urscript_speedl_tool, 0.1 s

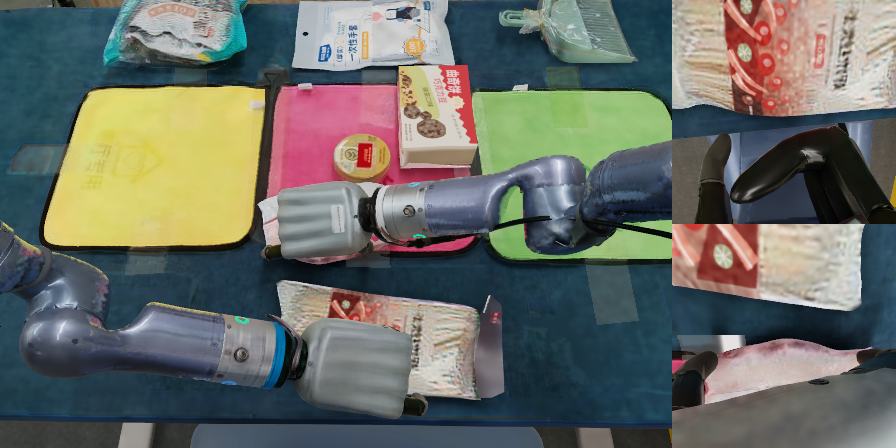R -42 672 379, -2 98 20, -100 -3 3, 104, tips 4 67 145, 4 161 145, -14 84 91, -31 83 84, -45 82 69. L 6 640 188, 1 100 -4, 99 -1 -12, 96, tips 11 67 140, 21 154 143, 32 81 98, 42 80 77, 56 83 63. Camera 695, -3 85 52, 100 3 0

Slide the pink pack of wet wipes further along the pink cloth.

speedl(in_tool([-0.025, -0.002, 0.003, 0.00, -0.18, -0.03]), a=5) # right
rq_move(0) # right
set_thumb([0.000, 0.000, 0.000]) # right
set_index([0.000, 0.000, 0.000]) # right
set_middle([0.000, 0.000, 0.000]) # right
set_ring([0.000, 0.000, 0.000]) # right
set_little([0.000, 0.000, 0.000]) # right
speedl(in_tool([0.000, 0.000, 0.000, 0.00, 0.00, 0.00]), a=5) # left
rq_move(0) # left
set_thumb([0.000, 0.000, 0.000]) # left
set_index([0.000, 0.000, 0.000]) # left
set_middle([0.000, 0.000, 0.000]) # left
set_ring([0.000, 0.000, 0.000]) # left
set_little([0.000, 0.000, 0.000]) # left
